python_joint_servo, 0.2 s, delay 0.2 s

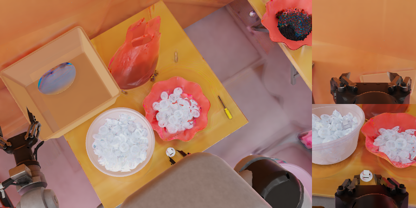R joints -116 73 12 113 10 -8 19, 193 -159 28, 70 6 -71, 8 -100 0, 32. L joints 75 -73 -26 -117 -17 24 -1, 539 187 287, 95 -19 -25, -19 -98 1, 88. Camera 96 -15 1394, 20 -14 -97, -57 -82 0
right.servo_j([-2.028, 1.268, 0.217, 1.965, 0.167, -0.143, 0.332])
right.gripper.move(0.032)
left.servo_j([1.314, -1.279, -0.446, -2.042, -0.293, 0.421, -0.013])
left.gripper.move(0.088)

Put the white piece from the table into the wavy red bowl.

right.servo_j([-1.979, 1.247, 0.187, 1.938, 0.199, -0.149, 0.359])
